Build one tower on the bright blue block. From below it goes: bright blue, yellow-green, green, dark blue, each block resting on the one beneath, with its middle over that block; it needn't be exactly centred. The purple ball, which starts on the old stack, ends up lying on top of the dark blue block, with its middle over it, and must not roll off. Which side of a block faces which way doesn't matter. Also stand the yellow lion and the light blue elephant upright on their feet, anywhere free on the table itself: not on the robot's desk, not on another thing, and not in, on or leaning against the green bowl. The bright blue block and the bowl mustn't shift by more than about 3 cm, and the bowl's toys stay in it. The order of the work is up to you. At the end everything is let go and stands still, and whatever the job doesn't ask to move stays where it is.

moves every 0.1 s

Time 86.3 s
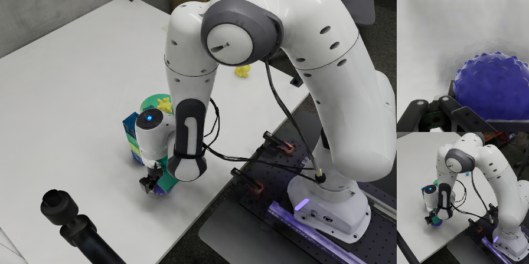C553 R468734375500600500432500427076e518570369

R501500499500500500460
R501500499500500500460
R501500499500500500460
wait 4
R501492499
R501484499
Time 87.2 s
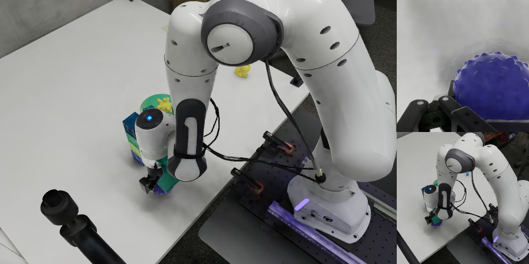C553 R468734375500600500432500427076e518569369

R501467500
R501451500
R502429503
R503413507
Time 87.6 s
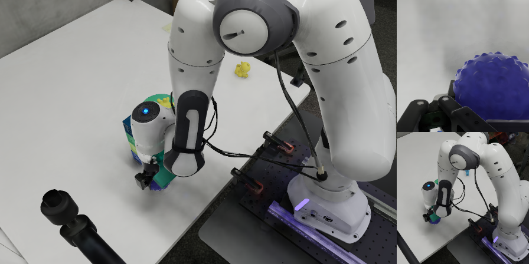C553 R465724374499600501432499427076e524563368

R502402515499502498490
R502398520
R499401527499500498490
R496406532499500498490
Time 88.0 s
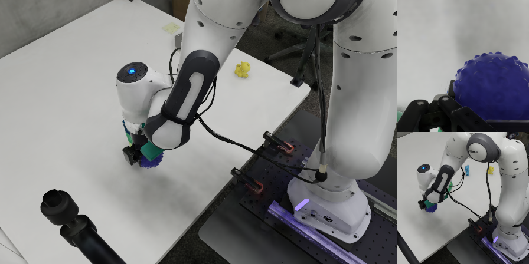C553 R461700379499600501429500429076e539550366

R489416538499501498490
R482424542
R476441545498501499490
R472455546497501499490
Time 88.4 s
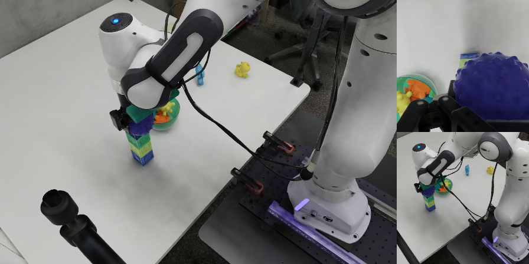C553 R455675394499600503426501432076e550544363

R474481541496501498490
R476502535496500498490
R483521521495499498490
R489531511496498498490
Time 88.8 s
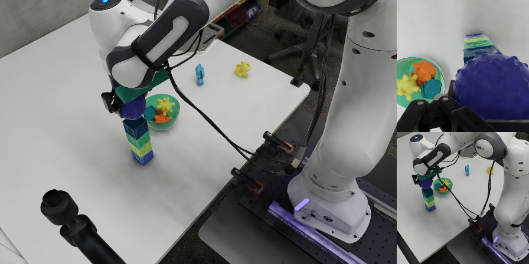C553 R450673404499600502424501435076e546546367

R494528505497497498490
R495522504498497500490
R495511504498497500490
R496503504
